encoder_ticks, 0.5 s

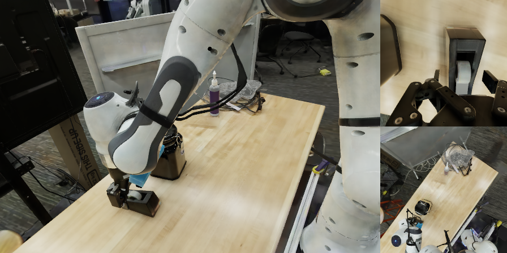R joints -4 21 22 -126 -16 145 14, 528 181 39, 0 -1 -100, -25 97 -1, 75. Camera 112 421 599, 48 -66 -58, -83 -55 -6
2007,2287,2298,618,1866,3699,2212,75

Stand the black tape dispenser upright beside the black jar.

1981,2163,2334,627,1971,3580,2140,74
